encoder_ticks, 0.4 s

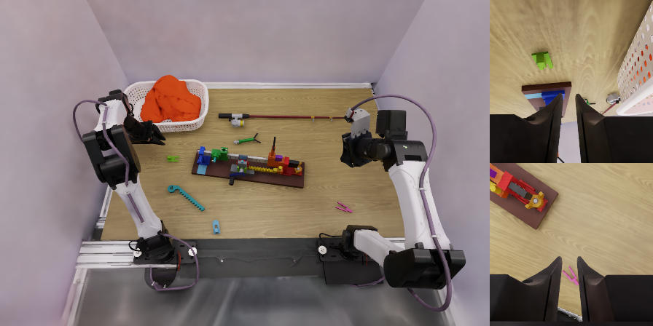R joints -3 60 63 -57 -18 -23, 247 -278 211, 58 28 -77, 43 -90 -1, 18. L joints 19 120 97 -66 18 -67, 399 358 81, 12 -28 -95, 99 -5 14, 16. Camera -183 49 938, 49 -1 -87, -1 -100 1
2009,2729,2767,1402,1845,1790,18,2267,3415,3157,1301,2249,1281,16

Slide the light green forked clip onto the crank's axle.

2009,2729,2767,1403,1845,1790,18,2272,3422,3112,1269,2219,1262,17
